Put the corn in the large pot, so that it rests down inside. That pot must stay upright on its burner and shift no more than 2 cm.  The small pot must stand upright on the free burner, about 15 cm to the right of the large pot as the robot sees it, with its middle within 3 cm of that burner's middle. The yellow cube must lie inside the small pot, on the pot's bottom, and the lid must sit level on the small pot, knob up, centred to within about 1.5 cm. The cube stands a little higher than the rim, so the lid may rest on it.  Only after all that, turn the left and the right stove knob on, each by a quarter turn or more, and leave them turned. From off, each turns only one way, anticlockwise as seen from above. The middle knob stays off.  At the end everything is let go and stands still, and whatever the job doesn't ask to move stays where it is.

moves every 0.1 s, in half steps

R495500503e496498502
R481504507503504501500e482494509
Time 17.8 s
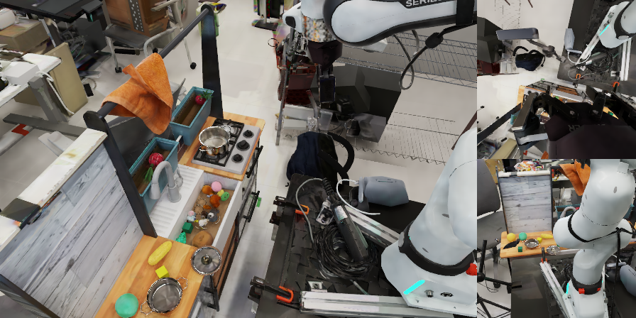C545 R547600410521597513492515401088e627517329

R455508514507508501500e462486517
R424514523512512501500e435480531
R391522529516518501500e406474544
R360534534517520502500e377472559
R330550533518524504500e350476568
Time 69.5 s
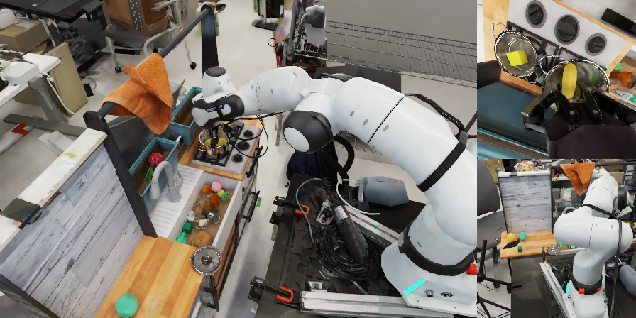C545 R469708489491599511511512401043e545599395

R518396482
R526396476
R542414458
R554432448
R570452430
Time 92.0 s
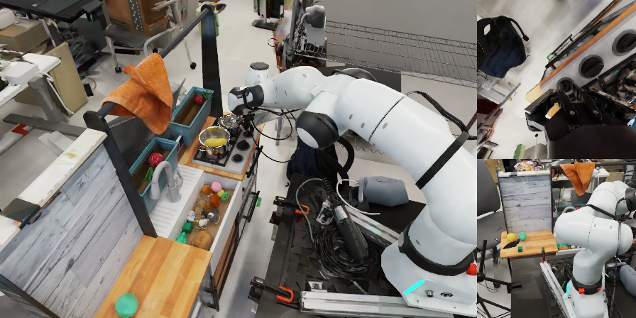C545 R507717511492599512415499447030e555604403

R496484518
R498482517
R498482514
R498482514
R499482512
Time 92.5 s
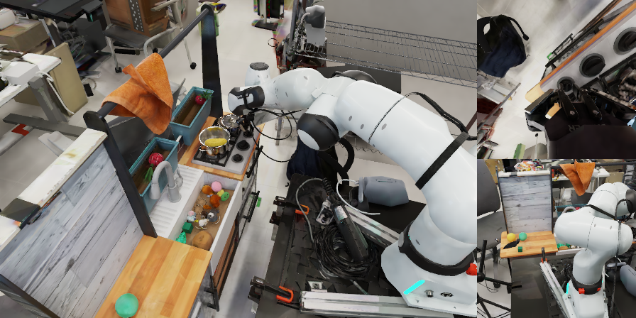C545 R506717512492599512415500447030e555606404

R499482512
R499482512
R497484508
R497488504
R498494501
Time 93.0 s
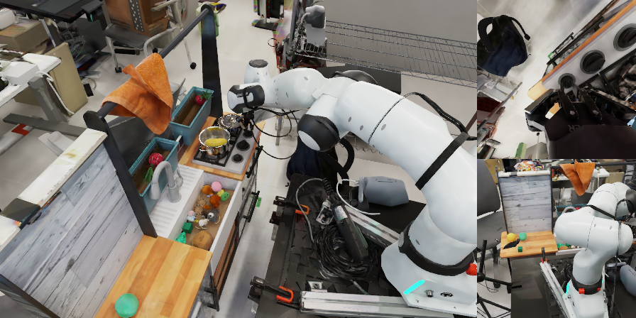C545 R506715514493599513415501448030e556606404

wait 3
R498504496
R498508496
R501510497
R499510498
R500508500501502502487
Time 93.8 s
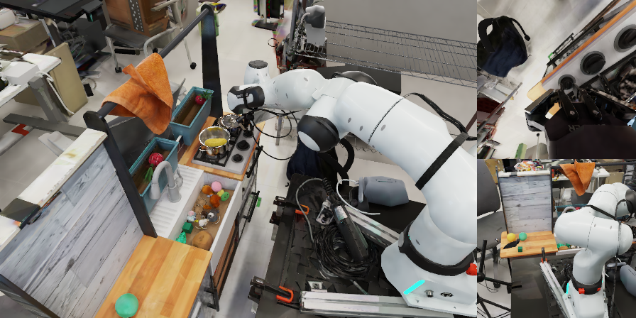C545 R507716513493599513415501448029e556606404

R498506501501502502487
R497504504501500502472
R497502504501500502482
R497502504501500502484
R497502504501500502491
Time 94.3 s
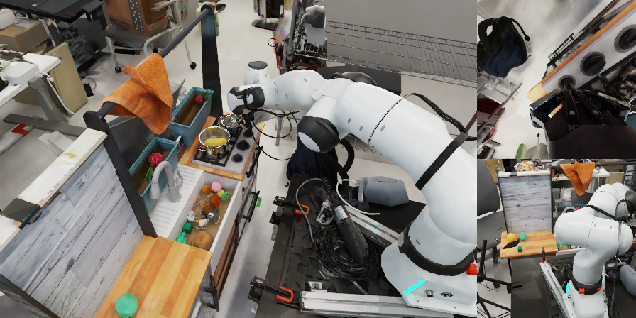C545 R507716513493599512415501448008e556607404

R497502504501500502491
R497502504501500502491
R497502504
R497502504
R497502504
R497502504
R497502504503494501491
R497502504503490501491
R497502504504476498491
R497502504505464497491
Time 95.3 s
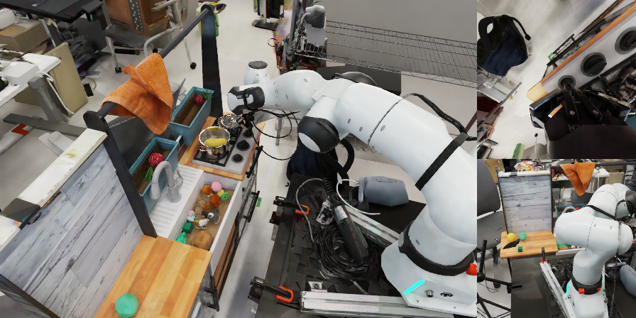C545 R507716513493599512417501444008e556607404

R497502504506448495491
R497502504506438495491
R497502504507430492491
R497502504507428492492
R497502504507426492492
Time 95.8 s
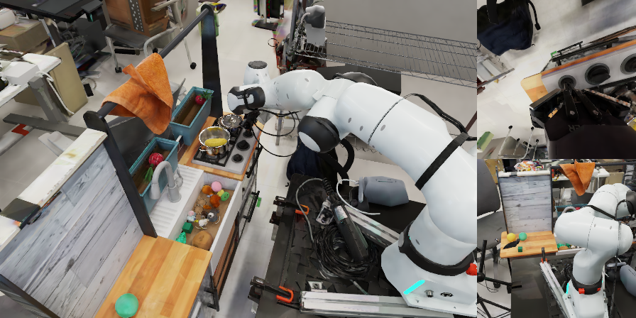C545 R507716513494599512443506418008e556607404

R497502504507426492492
R496502502507424492492e513488511
R496502502508424494492e513486511
R496502502508424494492
R496502502508424494492
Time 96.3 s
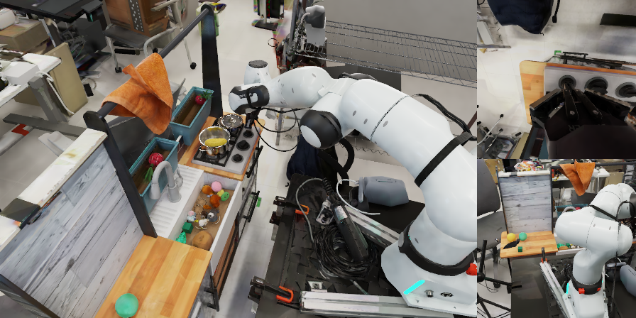C545 R507716513493599511484510402008e558607405

R496502502510424493492
R496502502511424490492
R496502502511422490492
R496502502511422490492
R496502502510422493492
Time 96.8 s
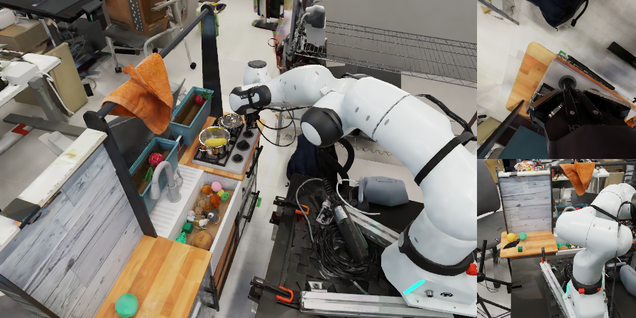C545 R507716513494599512528513405008e559607406

R496502500510422493491
R497502499510422493492
R497502499510424493492
R497502499510430493492
R497502499508438494492
